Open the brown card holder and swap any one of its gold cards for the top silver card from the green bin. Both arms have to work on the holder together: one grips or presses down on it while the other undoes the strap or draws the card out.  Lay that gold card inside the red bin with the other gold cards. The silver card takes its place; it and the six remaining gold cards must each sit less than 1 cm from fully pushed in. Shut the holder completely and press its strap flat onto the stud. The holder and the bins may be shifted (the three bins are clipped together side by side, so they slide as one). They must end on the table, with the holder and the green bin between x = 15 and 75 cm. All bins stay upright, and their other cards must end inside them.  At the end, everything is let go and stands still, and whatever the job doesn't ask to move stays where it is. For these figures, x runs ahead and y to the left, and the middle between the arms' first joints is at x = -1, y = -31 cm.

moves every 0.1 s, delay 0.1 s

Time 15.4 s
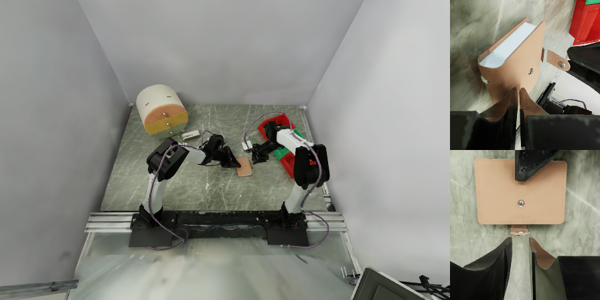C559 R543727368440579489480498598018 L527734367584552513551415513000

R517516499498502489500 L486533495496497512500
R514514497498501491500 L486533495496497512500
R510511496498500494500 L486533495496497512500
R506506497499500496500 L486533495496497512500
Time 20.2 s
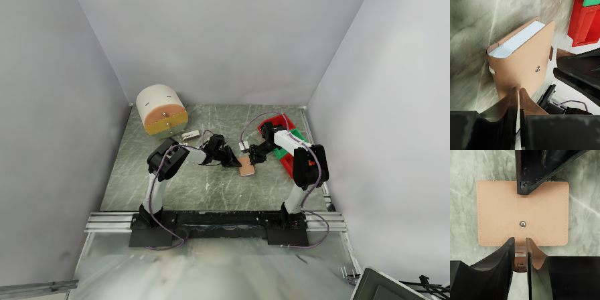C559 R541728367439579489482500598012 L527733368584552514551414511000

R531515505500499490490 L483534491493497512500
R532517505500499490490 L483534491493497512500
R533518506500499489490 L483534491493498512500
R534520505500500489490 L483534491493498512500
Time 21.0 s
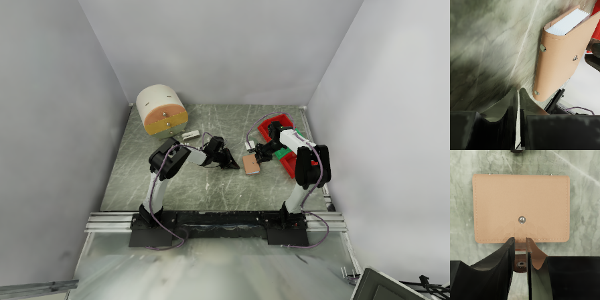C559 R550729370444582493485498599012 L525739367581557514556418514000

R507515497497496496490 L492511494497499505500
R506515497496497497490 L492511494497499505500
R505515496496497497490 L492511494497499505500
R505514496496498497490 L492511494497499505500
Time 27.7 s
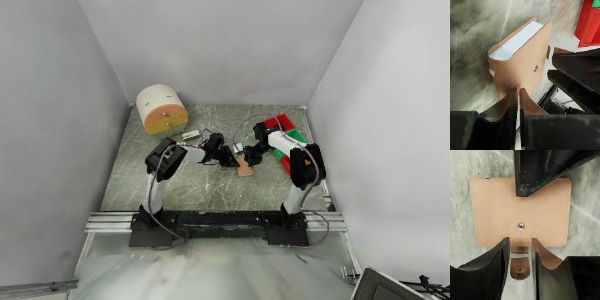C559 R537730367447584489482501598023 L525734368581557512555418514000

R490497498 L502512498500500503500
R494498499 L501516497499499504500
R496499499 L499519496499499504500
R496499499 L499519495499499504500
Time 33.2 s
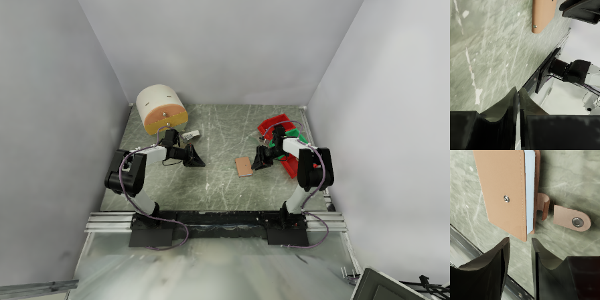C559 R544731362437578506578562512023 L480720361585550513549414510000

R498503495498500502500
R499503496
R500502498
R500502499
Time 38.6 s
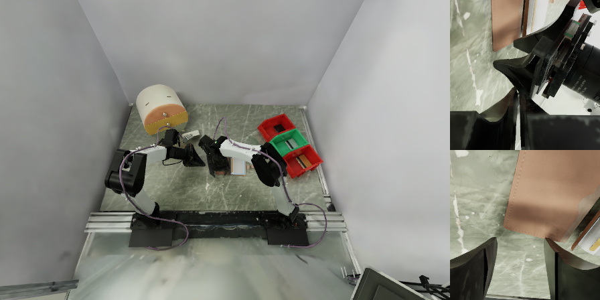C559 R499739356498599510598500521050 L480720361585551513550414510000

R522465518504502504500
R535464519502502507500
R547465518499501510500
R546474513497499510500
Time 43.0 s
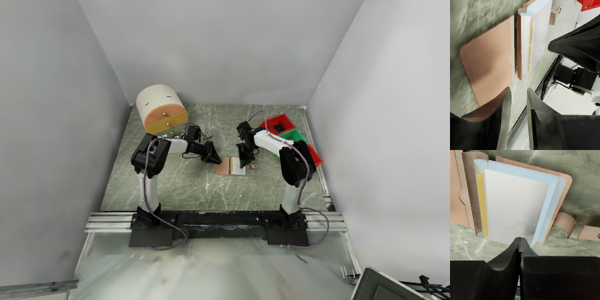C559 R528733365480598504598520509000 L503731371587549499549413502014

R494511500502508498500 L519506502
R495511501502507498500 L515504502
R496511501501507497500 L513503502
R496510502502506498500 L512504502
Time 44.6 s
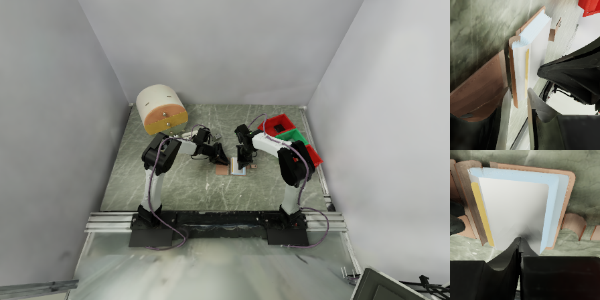C559 R526735364482598506598518497000 L511735371588548497548412501014

R498510500
R498510500
R498510500 L504501501
R498509500 L507501502501501500500
R498510500 L510501503
R498510500 L510501502501502500500
R498509500 L509501502
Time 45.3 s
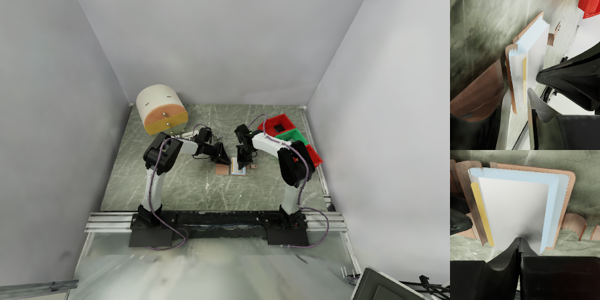C559 R526735364482598506598518497000 L514735372588548497548412499014

R498509500 L508502502501502499500
R498509500 L506502501
R498510500 L503502500
R498510500
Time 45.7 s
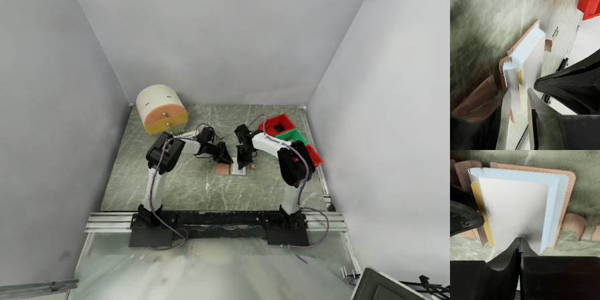C559 R526735364482598506598518497000 L516736373588547496547412498014

R498509500
R498509500
R498510500
R498509500
R498509500
R498510500
R498510500 L500499500500500500486
R498510500 L500499500500500500486
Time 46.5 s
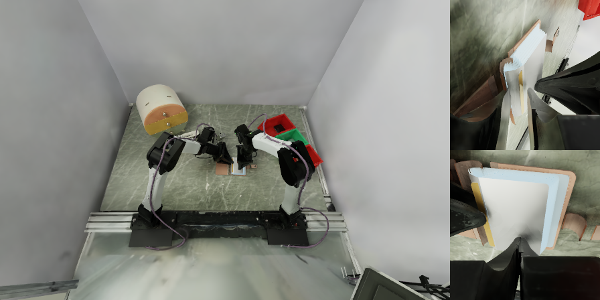C559 R526735364482598506598518497000 L516736373588547496547412498008

R498510500 L500499500500500500493
R499509500
R499509500
R499509500
R499509500 L496501499
R499509500 L493501499499499501500
R499509500 L493501499
R499509500 L490501499
R499509500 L488501498498498501500
R499509500 L488501497
R499509500 L488501497
R499509500 L489501497
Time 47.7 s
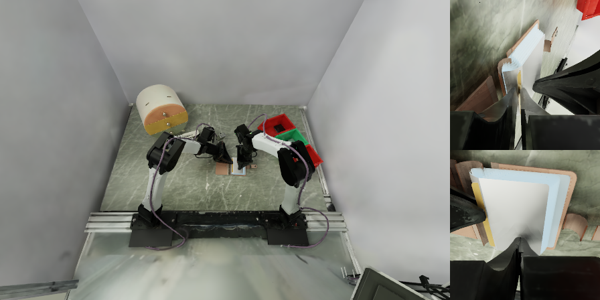C559 R525735364482598507598518497000 L516736373588547496547412499001

R500509500 L490501498
R500509500 L490500498
R500509500 L491500498
R500509500 L494500498
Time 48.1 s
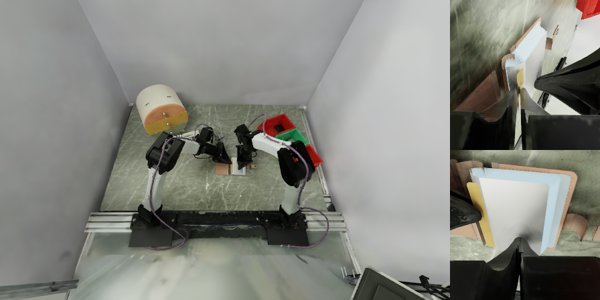C559 R525735364482598507598518497000 L514736373589546497546411500001

R500509500 L497500499
R500509500
R500509500
R500509500
R500509500 L500500499500500501514
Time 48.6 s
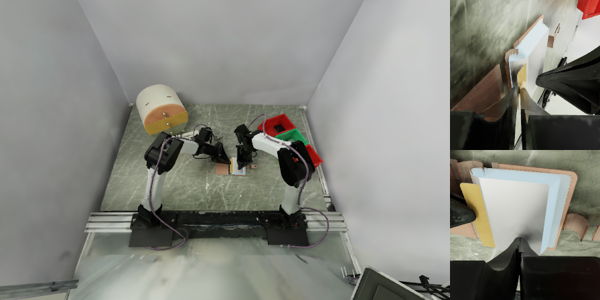C559 R525735364482598507598518497000 L514736373588547497547412500001

R500509500 L500500499500500501514
R500509500 L500500500500500501512
R500509500 L502498501
R500509500 L502498501
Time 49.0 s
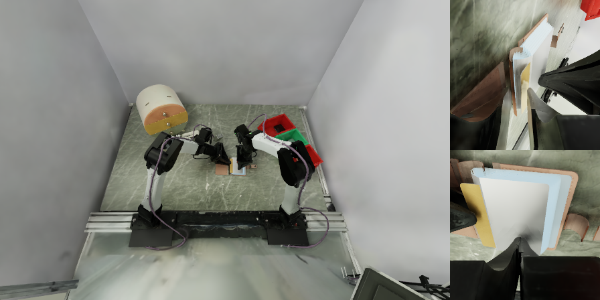C559 R525735364482598507598518497000 L513736372587549497549413502014

R500509500 L502498501
R501509500 L502498501
R501509500 L505499501
R501509500 L507499501501502499500
R501509500 L507499501
R501509500 L505499503
R501509500 L505499503
R501509500 L505499503
R501509500 L506499503
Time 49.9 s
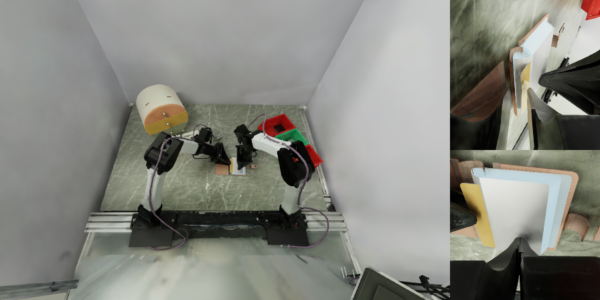C559 R525735364482598507598518497000 L513736372587549497549413501014

R501509500 L506499503
R501509500 L505499502
R501509500 L504502500
R501509500 L502504498
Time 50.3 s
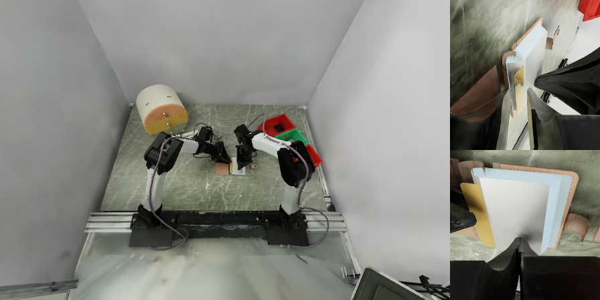C559 R525735364482598507598518497000 L514735373588548497548412500014

R501509500 L501505498
R501509500 L501504499
R501509500 L500504500
R501509500
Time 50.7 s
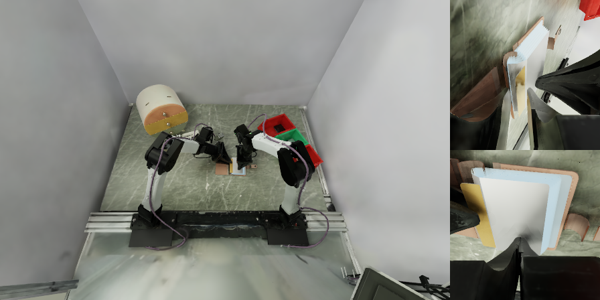C559 R525735364482598507598518497000 L514736373587549497549413500014

R501509500
R501509500
R501509500
R501509500 L500499500501500499486
R501509500 L500499500501500499486
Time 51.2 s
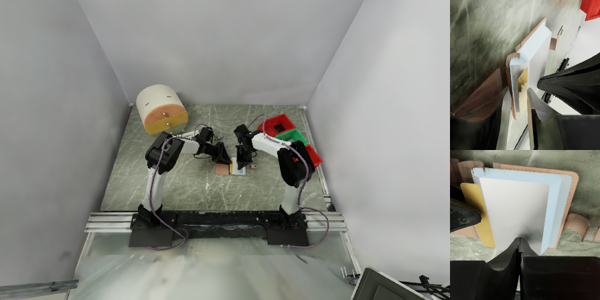C559 R525735364482598507598518497000 L514736373587548497548412500008

R501509500 L500499500500500499493
R501509500
R501509500
R501509500
R501509500
R501509500
R501509500
R501509500
R501509500
R501509500
R501509500
R501509500
R501509500 L493500499
R501509500 L486500499
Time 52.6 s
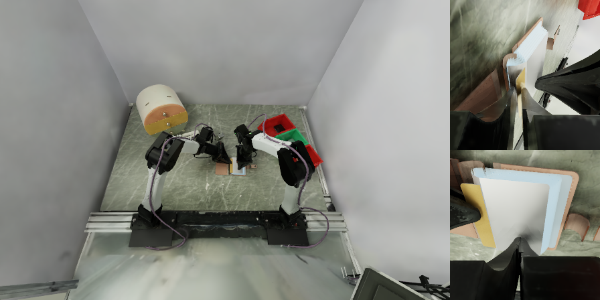C559 R525735364482598507598518497000 L515736373588547496547412499003

R501509500 L482499498
R501509500 L479499498
R501509500 L478499498
R501509500 L482499497500500503498
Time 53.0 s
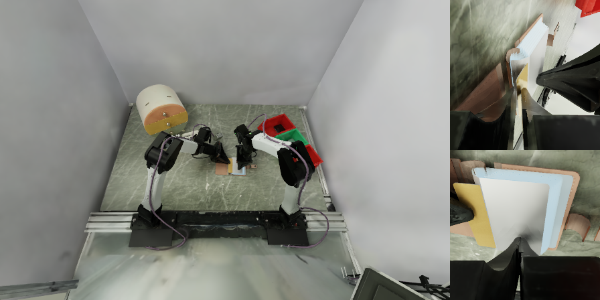C559 R525735364482598507598519497000 L512736373590544496544410500003

R502510500 L483499497500499504499
R502510500 L483499497500499504499
R502510500 L482499497500499505499
R502510500 L481499497500499505499
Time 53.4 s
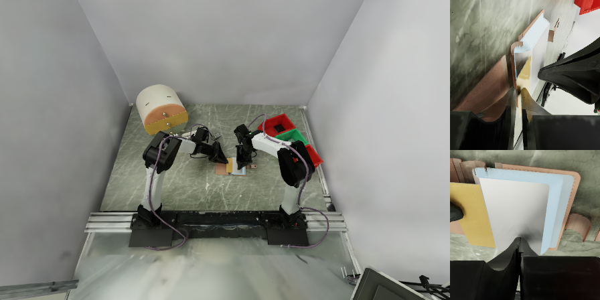C559 R525735364481598507598519497000 L509735373590544496544410499003

R502510500 L482499497500499505499
R502510499 L485500496500500505499
R502510500 L488500497500500505499
R502510500 L490500497500500504499
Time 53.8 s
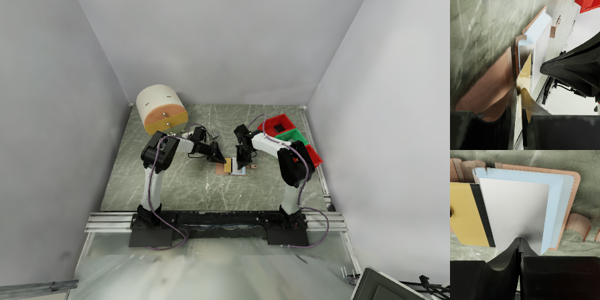C559 R525735364481598507598519497000 L507735373590544496544410499003

R502510500 L491500497500499504499
R502510500 L492500497500499505499
R502510500 L492500497500499505499
R502510500 L493500498500499504499
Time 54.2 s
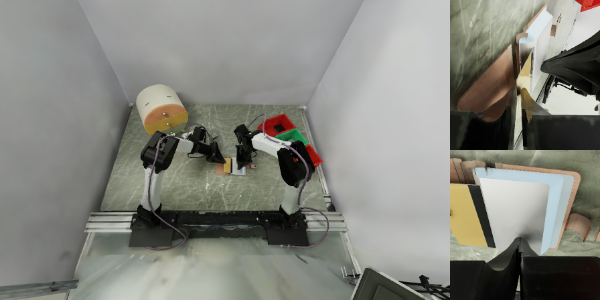C559 R525735364481598507598519497000 L506735373589545496545411499002

R502510500 L495501498500499503499
R502510500 L497501499
R502510500
R502510500
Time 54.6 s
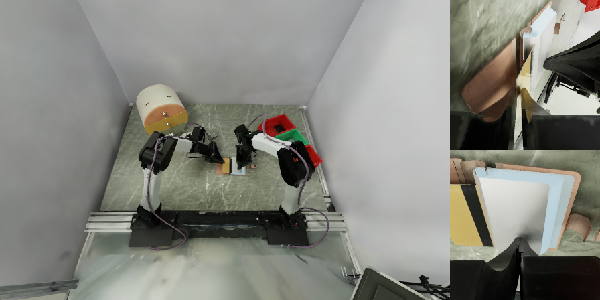C559 R525735364481598507598519497000 L505735373588547497547412500002

R502510500
R503510500
R503510500 L498501499
R503510500 L496501500
R503510499 L497501499
R503510500 L498501500
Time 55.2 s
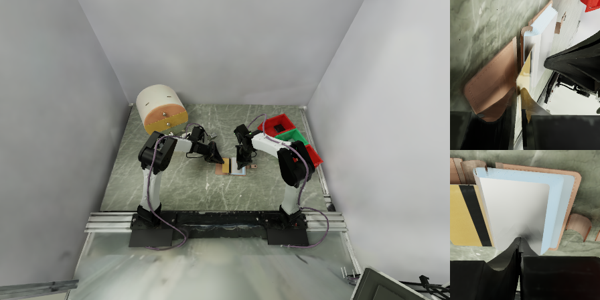C559 R525735364481598507598519497000 L504735373588548497548412500002

R503510500
R503510500 L503495501
R503510500 L504494500500501497499
R503510499 L504493500499501497499
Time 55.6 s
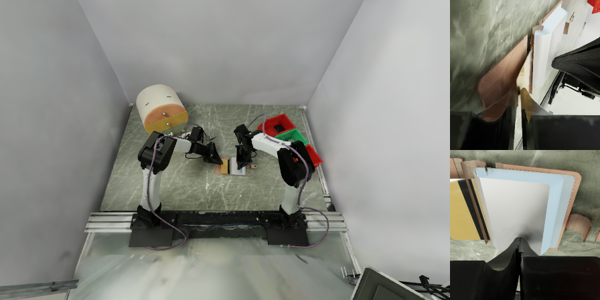C559 R525735364481598507598519497000 L503737373587550497550413500002

R503510500 L504493500499501497499
R503510500 L504493500499501497499
R503510499 L504494500499501497499
R503509499 L504494500499501497499
R503510500 L504494501500501497499
R503510500 L503494501
R503510500 L503495502
R503510499 L502496502
R503510499 L502497503
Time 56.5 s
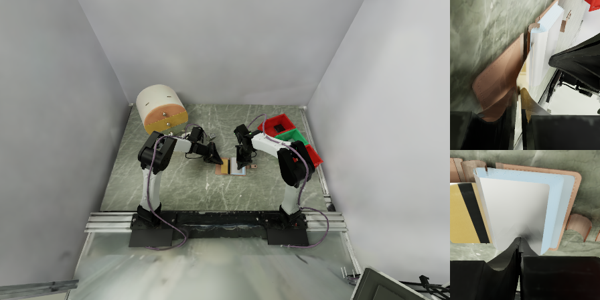C559 R525735364481598507598519497000 L503736372588548496548412500002

R503510499 L501498504
R503510500 L501499504
R503510500 L500500503
R503510500 L500501502
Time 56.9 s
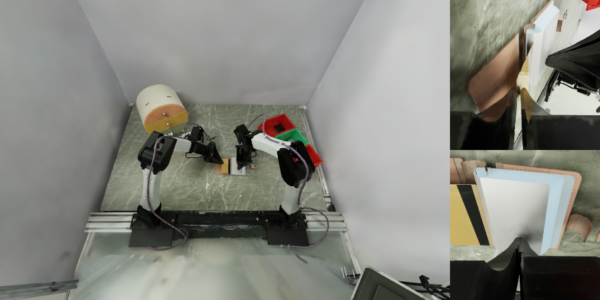C559 R525735364481598507598519497000 L504735373588547496547412500002

R503510500
R503509500
R503510500 L500493501
R503510500 L500485501
R503510500 L500476501
R503510500 L499469500499499500500
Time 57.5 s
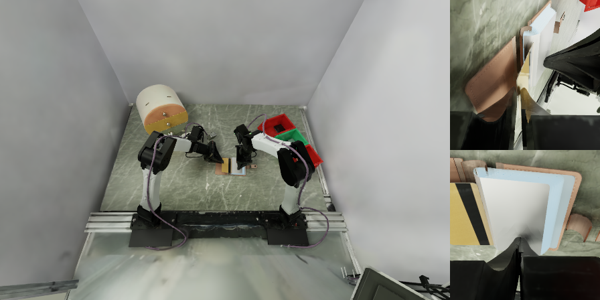C559 R525735364481598507598519497000 L504734373588547497547412499002

R501496499500500499500 L497461499499498499500
R500481498 L495458499498498498500
R499467496 L496470497497498499500
R498453494 L496482497496499500500
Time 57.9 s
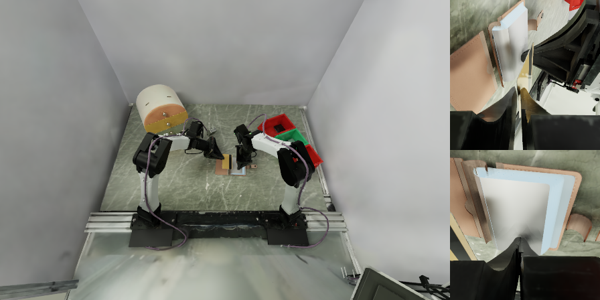C559 R525735364482598506598518497000 L504723374589545498545411497002

R497446496 L496493496495499500500
R490444498507502506500 L496499496495499501500
R486449497510503508500 L496498496496499500500
R487461496509503508500 L496498497497500500500
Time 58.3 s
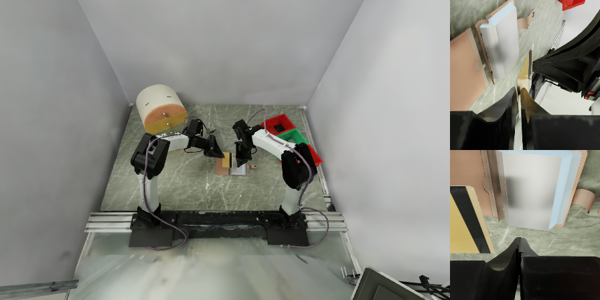C559 R522723363480598509598521497000 L504721374589545498545411499002

R483475498511504510500 L496499497
R483487501511505511500 L497498497
R482493503512505511500 L498498498
R484491506511504510500 L500498499
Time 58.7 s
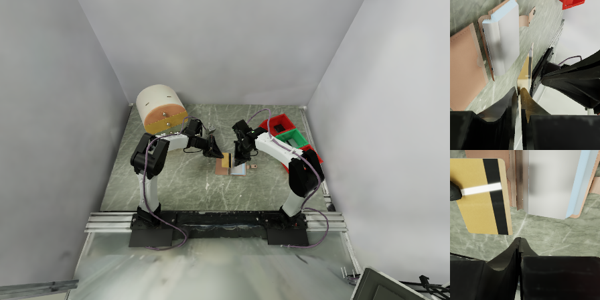C559 R518720360474595516596527496000 L503721373589545497545411502002

R483487510512503510540
R485486511512503510540
R486487510512503509540
R486488509512503509534
